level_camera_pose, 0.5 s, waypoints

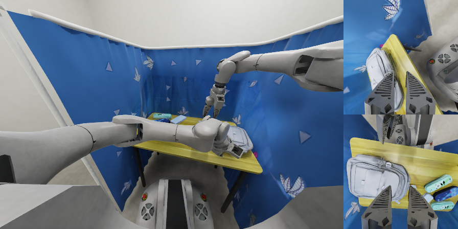R 270 339 609, -1 98 22, -99 -3 13, 60. L 312 468 416, 46 80 39, -61 61 -52, 39. Base. Camera 576, 0 46 89, 100 0 0
R568585402499598522401497513060 L578617354546580539439561448039 B500500500

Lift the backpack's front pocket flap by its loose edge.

B524494512
